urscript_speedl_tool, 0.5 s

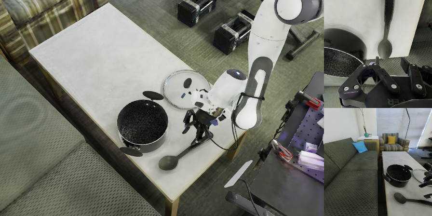R 107 1177 571, -43 86 -28, 55 0 -84, 56. Camera 1330, 0 86 52, 100 0 0

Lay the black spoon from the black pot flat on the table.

halt
